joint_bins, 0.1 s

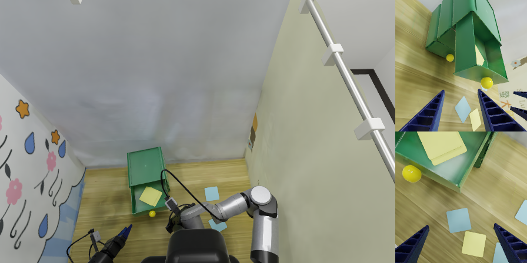R joints -82 -32 71 -130 -53 86 -16, 273 59 211, 34 32 -89, 65 -76 -3, 96. L joints 67 72 3 -134 53 -21 43, 226 293 198, 83 -35 -43, 13 -64 76, 51. Camera 67 -22 1368, 49 -2 -87, -3 -100 0

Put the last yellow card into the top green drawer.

132 127 133 126 136 128 132 239 128 128 128 128 128 128 128 128
